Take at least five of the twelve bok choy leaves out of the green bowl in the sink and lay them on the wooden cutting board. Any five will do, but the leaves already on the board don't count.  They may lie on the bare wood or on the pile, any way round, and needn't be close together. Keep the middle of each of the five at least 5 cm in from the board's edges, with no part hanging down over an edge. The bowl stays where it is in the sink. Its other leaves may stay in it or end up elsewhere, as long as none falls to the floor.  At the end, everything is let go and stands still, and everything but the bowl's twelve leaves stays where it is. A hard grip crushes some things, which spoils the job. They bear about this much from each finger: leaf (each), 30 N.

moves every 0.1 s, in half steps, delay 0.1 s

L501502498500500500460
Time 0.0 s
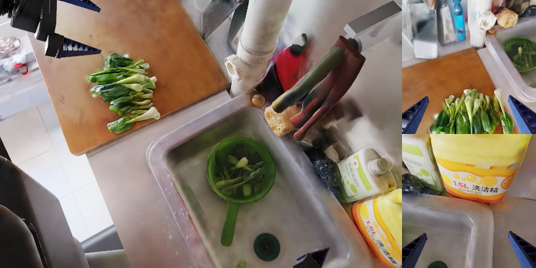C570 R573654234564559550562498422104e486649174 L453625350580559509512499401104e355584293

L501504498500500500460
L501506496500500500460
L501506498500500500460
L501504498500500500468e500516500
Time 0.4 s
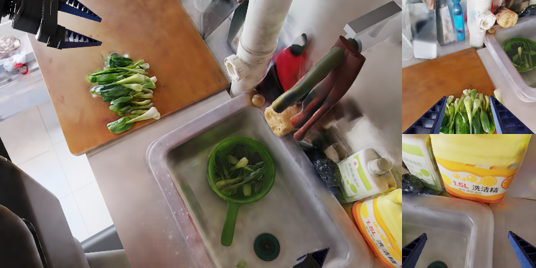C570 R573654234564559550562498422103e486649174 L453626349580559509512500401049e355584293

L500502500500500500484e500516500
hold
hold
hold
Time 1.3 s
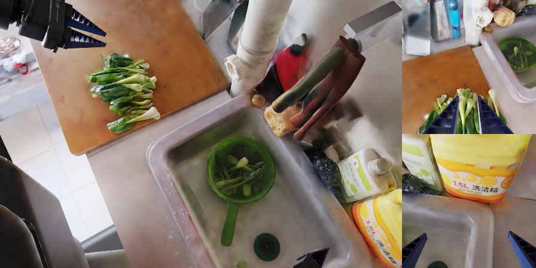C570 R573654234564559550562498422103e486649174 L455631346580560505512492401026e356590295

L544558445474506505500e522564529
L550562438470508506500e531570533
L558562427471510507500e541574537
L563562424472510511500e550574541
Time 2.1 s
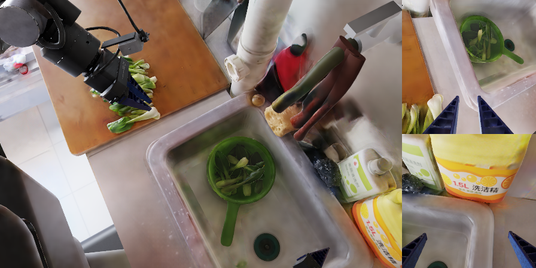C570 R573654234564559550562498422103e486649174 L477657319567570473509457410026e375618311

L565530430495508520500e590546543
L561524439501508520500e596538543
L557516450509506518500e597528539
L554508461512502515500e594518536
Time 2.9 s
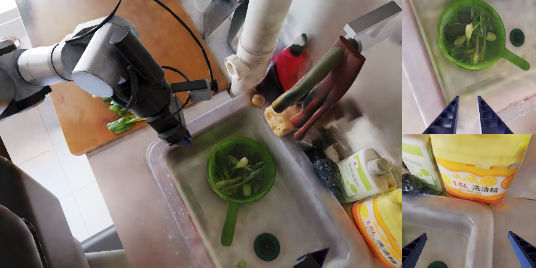C570 R573654234564559550562498422103e486649174 L499665302546586480519468407026e410629325

L530488494515496502500e553494513
L522488496510498499500e537494509
L512492499506500499500e519496503
L504498499e509498502
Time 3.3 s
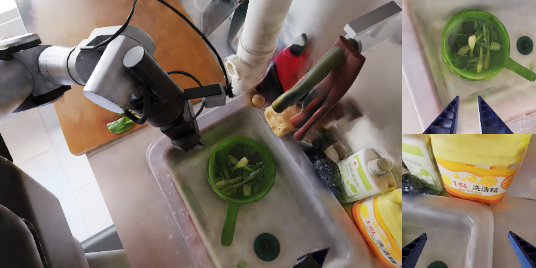C570 R573654234564559550562498422103e486649174 L504663301546588489522477405026e420628328

hold
hold
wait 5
L503504497500498502500e506502499
L512516489499494504500e519506495
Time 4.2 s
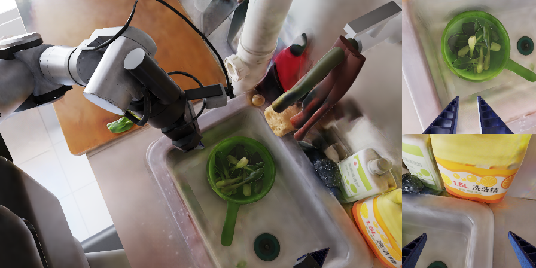C570 R573654234564559550562498422103e486649174 L505663301546588490522478405026e421628328

L522530474498492507500e536512489
L529544461499490511500e552514485
L533554452503490512500e565512479
L534558448507490513500e572510475
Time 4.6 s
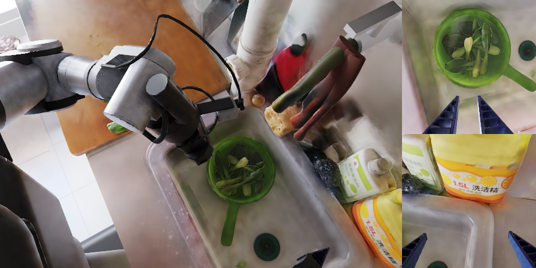C570 R573654234564559550562498422103e486649174 L510670295542591493530479407026e430630325

L533558444513492511500e577508470
L532554448518494508500e576502468
L530548455522496505500e572498467
L528538466523496500500e564494467
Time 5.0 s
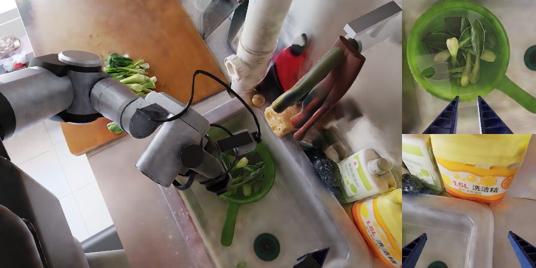C570 R573654234564559550562498422103e486649174 L517681284537593506538491408026e445631319

L524528473522498496500e553494472
L516518483518500497500e540494477
L510510491512500499500e523496486
L504504499e509498496
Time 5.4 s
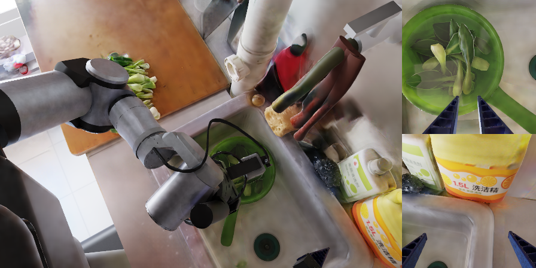C570 R573654234564559550562498422103e486649174 L522686279538590519540503408026e454630314

hold
hold
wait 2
L503512503
L507524504500502500500
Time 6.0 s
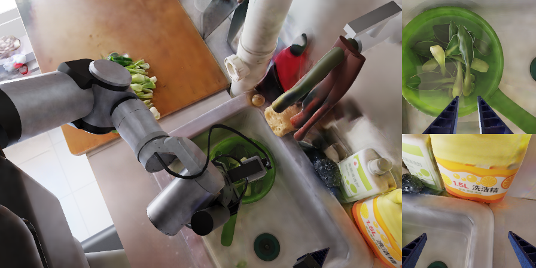C570 R573654234564559550562498422103e486649174 L523687279539590521540504408026e456630313

L505524505
L504526507500502502500e504490509
L506528509e506488509
L509526510
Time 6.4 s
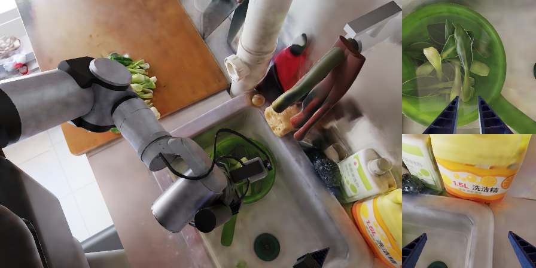C570 R573654234564559550562498422103e486649174 L524692280539590520538504408026e456629314

L506522507502502501500
L506522507
L509524504
L510526506
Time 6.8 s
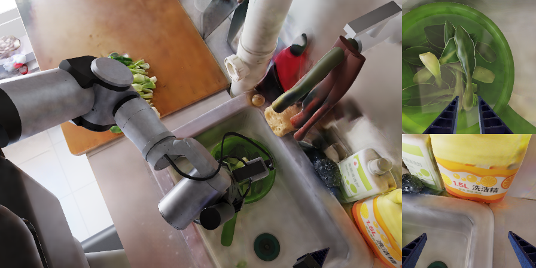C570 R573654234564559550562498422103e486649174 L526696282538590521538505407026e456629314

L507522502
L505522503
L507524502
L505522503
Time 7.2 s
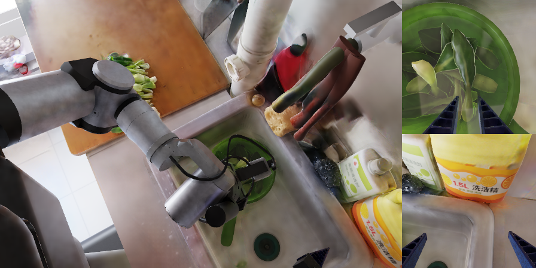C570 R573654234564559550562498422103e486649174 L528700283539590521538505407026e456629313

L502520501
L500512500500500500495
L498506499500500500495
L497504497498500500492
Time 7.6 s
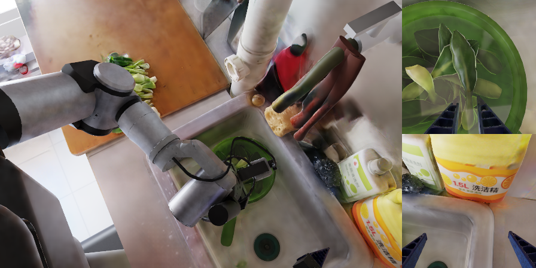C570 R573654234564559550562498422103e486649174 L529703284539590521538506408023e456630312

L497504497498500500492
L498504499500500500492
L498502500500500500493
L500500498498500500495
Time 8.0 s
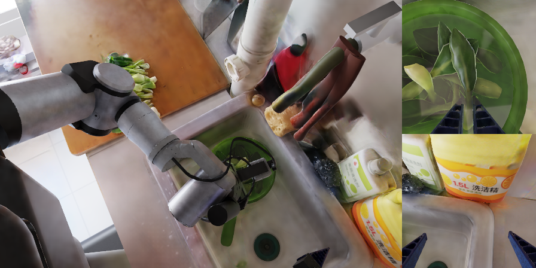C570 R573654234564559550562498422103e486649174 L529703283539590521538505407012e456630312

L500500500500500500495
L500500500500500500495
L500500500500500500495
L498488499500500500506
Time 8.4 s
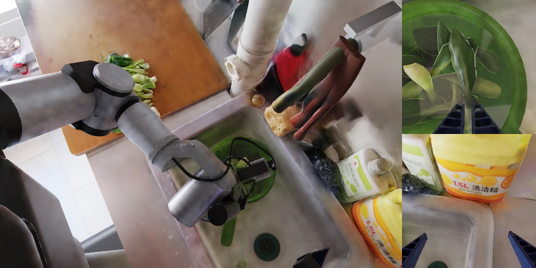C570 R573654234564559550562498422103e486649174 L529703283539590521538505407010e456630312

L495478497
L495472497
L497470497
L497468497
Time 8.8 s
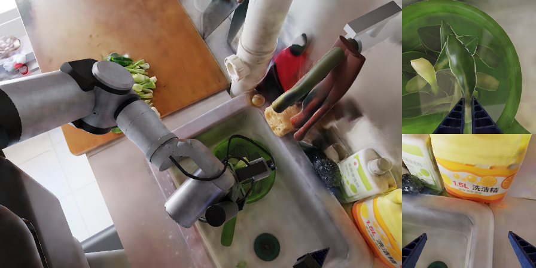C570 R573654234564559550562498422103e486649174 L527700283538590520537505407010e456629313

L498466499
L500468498e511482512
L500468498e514480513
L498468500
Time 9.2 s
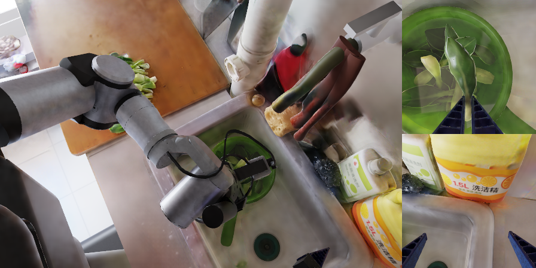C570 R573654234564559550562498422103e486649174 L526694282538590520538505408010e457627315

L498472500
L502484500
L504492501
L502496501
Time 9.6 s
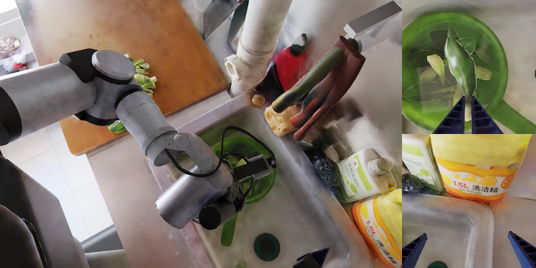C570 R573654234564559550562498422103e486649174 L526690281538590520537505407010e458626316

L502496501
L502496501
L502496501
hold
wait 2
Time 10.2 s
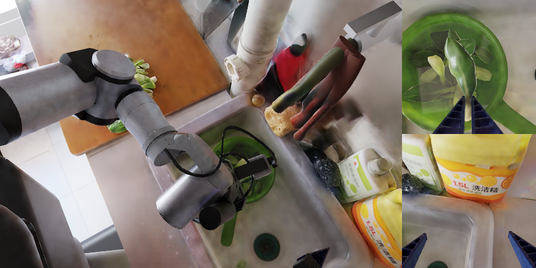C570 R573654234564559550562498422103e486649174 L526690281539590520537505407010e458625317

hold
L496498507499500502500e497498505
L486494524496500507500e485492520
L471486547490500511500e469486539
L456474563486500512500e450478554
L450460571486502512500e439470561
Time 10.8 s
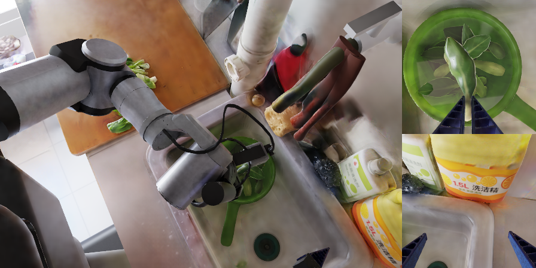C570 R573654234564559550562498422103e486649174 L521687288533593516537503407010e453622322

L446446570486504510500e433460563
L441436567487508505500e427452560
L441430561488512503500e425448554
L442430548492514502500e432448542
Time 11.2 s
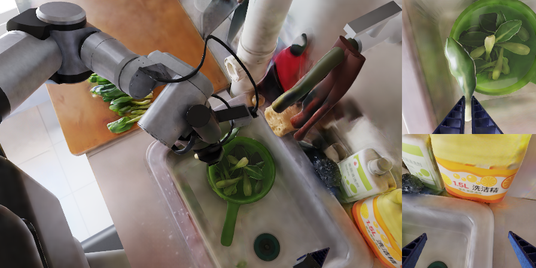C570 R573654234564559550562498422103e486649174 L509675303527596505532496405010e440614335

L452436537496514501500e444452531
L461452525498512500500e458460521
L477472514500506500500e474476513
L490492502e491492504
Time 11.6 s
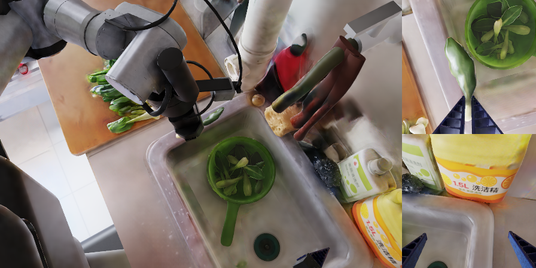C570 R573654234564559550562498422103e486649174 L500663309526597499523493403010e429605341

L496502499
hold
hold
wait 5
L500508516499496502500e494498501
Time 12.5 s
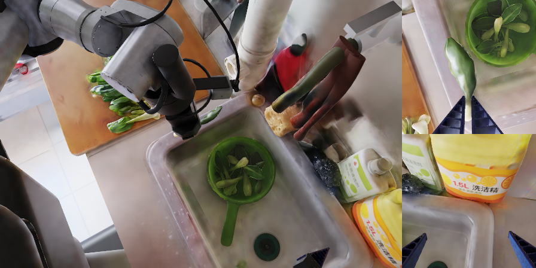C570 R573654234564559550562498422103e486649174 L499663310526597499523493403010e427604342

L495526561499484504500e476494504
L482548616500468506500e454488506
L464560658502458508500e444482506
L446558675506456509500e445478504
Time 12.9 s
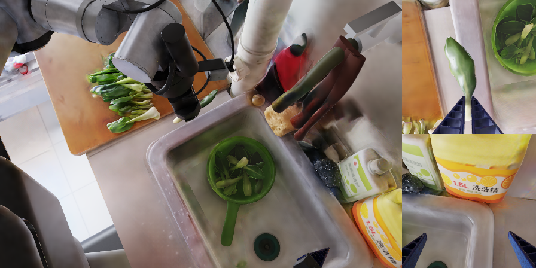C570 R573654234564559550562498422103e486649174 L497670326523597502537493407010e422602342

L439546658508464508500e455478503
L453526605508476506500e473486501
L478510545503490503500e490494501
L498502509
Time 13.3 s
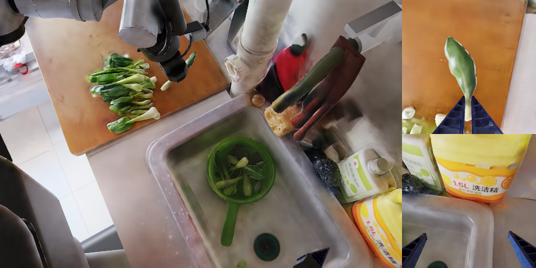C570 R573654234564559550562498422103e486649174 L487677352517598511556500417010e414598343

hold
hold
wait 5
L500512500
L500522500
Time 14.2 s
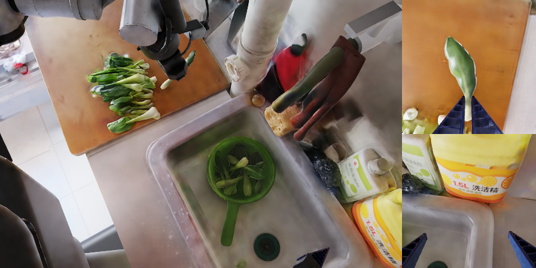C570 R573654234564559550562498422103e486649174 L487678353517598511556500417010e414598343

L500518498
L498518499
L500520500
L498518499
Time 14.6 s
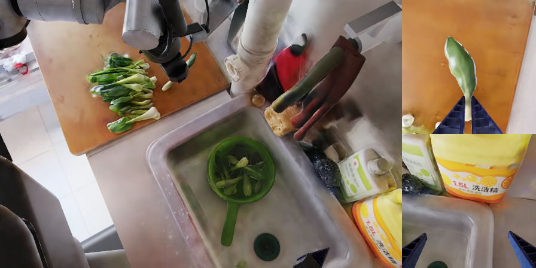C570 R573654234564559550562498422103e486649174 L487681353517598512556500417010e414600342

L498514499
L496518499
L495514497
L495508497500500500516
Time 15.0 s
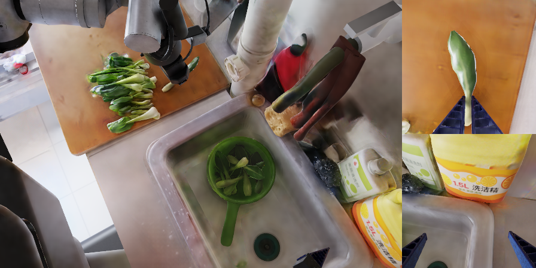C570 R573654234564559550562498422103e486649174 L488683353517598512556500417010e414601342

L496506499500500500516
L498504499500500500510
hold
hold
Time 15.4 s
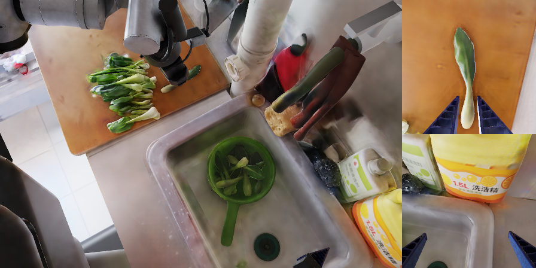C570 R573654234564559550562498422103e486649174 L487684353517598512556500417025e414601342

hold
L500488500
L500476500
L500474502
L502472501
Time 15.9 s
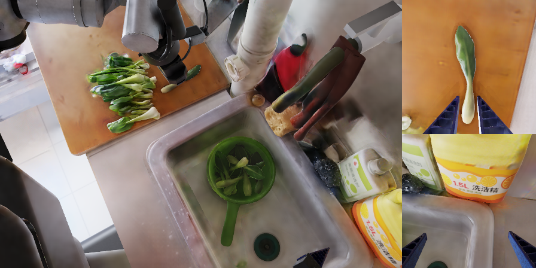C570 R573654234564559550562498422103e486649174 L487682353517598511556500417025e414600342

L502470501
L504474501
L502486501
L502494501
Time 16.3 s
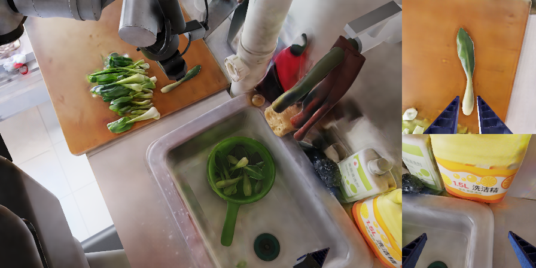C570 R573654234564559550562498422103e486649174 L487678353517598511556500417025e413598343

hold
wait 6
L507498488500502498500e502502500
L528494449498510492500e506510499
L551484402494520485500e512518497
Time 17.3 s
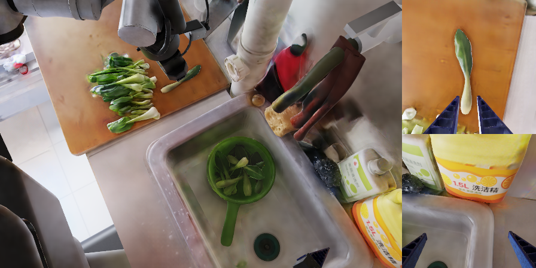C570 R573654234564559550562498422103e486649174 L488677351519598511555499416025e414598343

L563474360493528479500e515524496
L562462339492530475500e517528494
L551454330489532474500e519528493
L534450345489528474500e515524494
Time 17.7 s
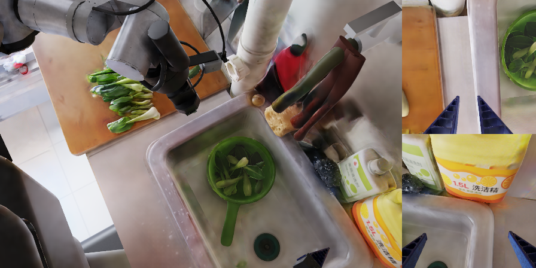C570 R573654234564559550562498422103e486649174 L500670323535594501538487408025e416603342

L520456375490524478500e511520493
L509470421495516487500e509514496
L502488468497506495500e506506499
L502498491
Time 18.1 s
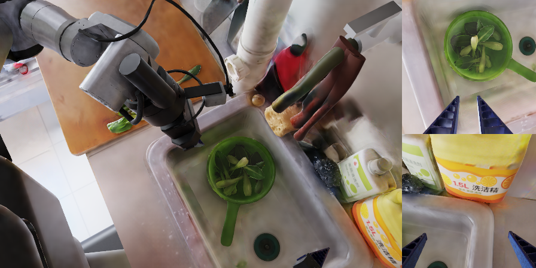C570 R573654234564559550562498422103e486649174 L504663301546589491522478405025e419606341

hold
hold
hold
L502508500500498502500e506506499
L508522500503492503500e517514496
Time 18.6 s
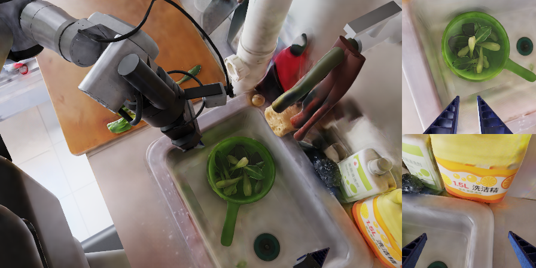C570 R573654234564559550562498422103e486649174 L504663301546588490522478405025e419607341

L518538499505486503500e530524490
L524554496507484504500e542532485
L529564491511482503500e555536480
L533566485515482500500e564536475
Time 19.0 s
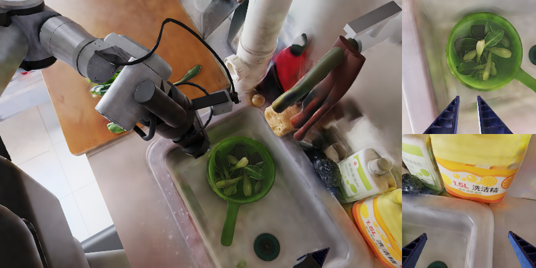C570 R573654234564559550562498422103e486649174 L509671301545589500533483407025e426612338

L536562480518484497500e569534470
L538554478523488494500e572530465
L539542474524492490500e569524464
L538528472521496486500e561516466
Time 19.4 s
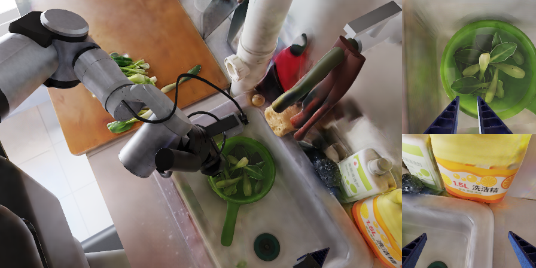C570 R573654234564559550562498422103e486649174 L517683298547586519544495410025e440619332

L535516475519498485500e552510470
L528508480515500486500e539508475
L517504485510502491500e523504486
L507500494e511500493
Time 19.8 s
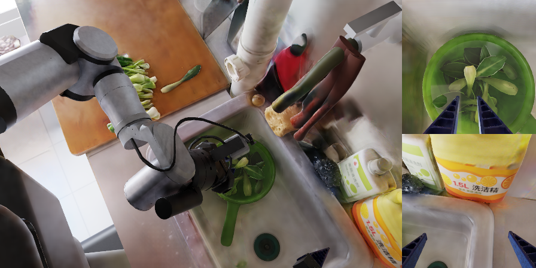C570 R573654234564559550562498422103e486649174 L523686293556578529545501411025e449621326

hold
hold
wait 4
L507508504500500500505
L515518509502502500505
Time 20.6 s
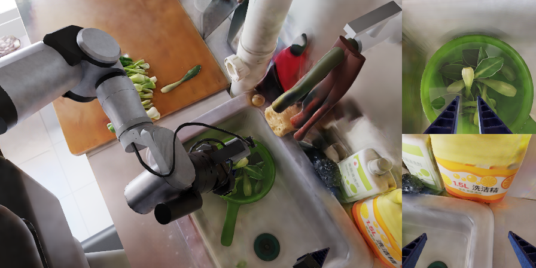C570 R573654234564559550562498422103e486649174 L524687293556577530545502411026e451621325

L517520510
L517520508500502502500
L517520510
L517520510502502501500
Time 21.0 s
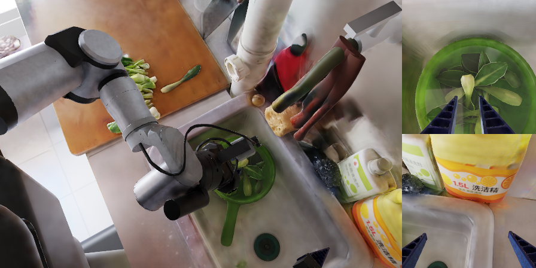C570 R573654234564559550562498422103e486649174 L528691295556577530544503410029e451622325

L515518509
L515520509
L515522511
L510514506
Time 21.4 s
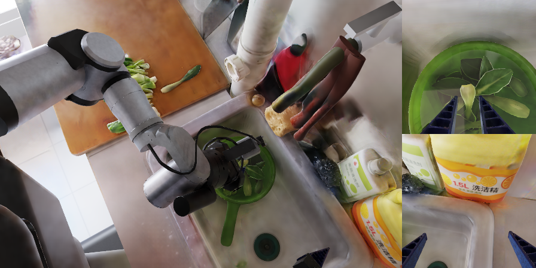C570 R573654234564559550562498422103e486649174 L531695297556577530544504410029e452622324

L507510504
L509512504
L505508503500502500495
L502504500500502500495
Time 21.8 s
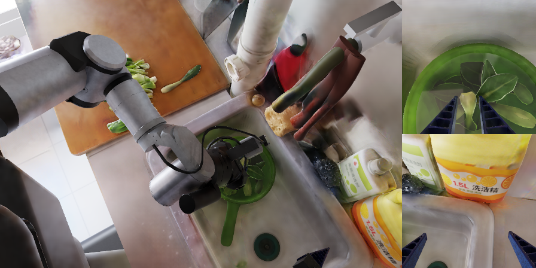C570 R573654234564559550562498422103e486649174 L533697298556577530543504410028e453623323

L500502500500500500492
L499500502500500500492
L500500500500500500492
L500500500500500500492
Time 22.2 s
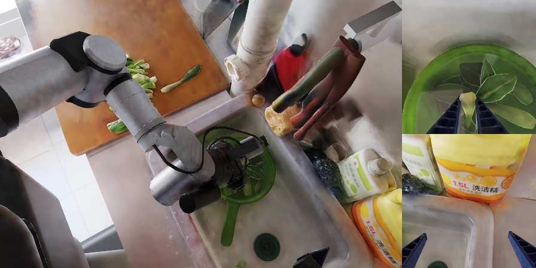C570 R573654234564559550562498422103e486649174 L533697298557577530543504410019e453623323

L500500500500500500492
L500500500500500500495
L500500500500500500495
L505492505500500500506
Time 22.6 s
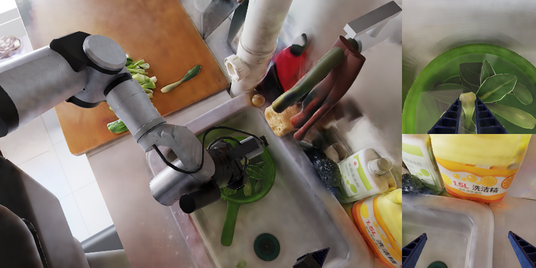C570 R573654234564559550562498422103e486649174 L533697298557577530543504410018e453623323

L512482507
L514482507
L514480507
L515478509
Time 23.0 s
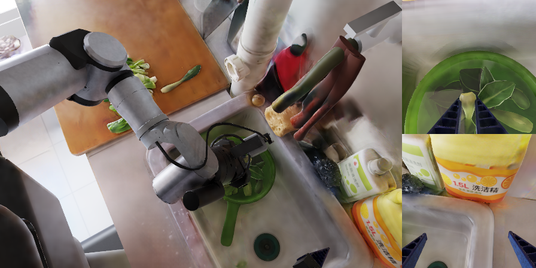C570 R573654234564559550562498422103e486649174 L535695298556577530543504410018e454621324

L517478510
L512476505
L505472503
L504470501
